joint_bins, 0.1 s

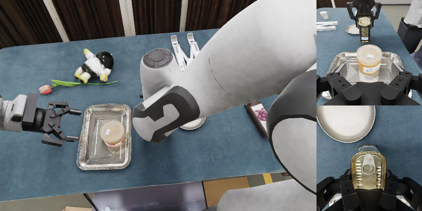R joints -12 3 41 -155 -5 157 79, 355 -47 90, 0 0 -100, -100 0 0, 51. L joints 6 11 20 -148 -57 106 116, 345 223 124, -2 -87 -50, -100 2 0, 85. Camera 4 -16 824, 49 -4 -87, -10 -100 -1

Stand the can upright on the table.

129 125 132 124 133 129 128 32 128 128 128 128 128 128 128 254
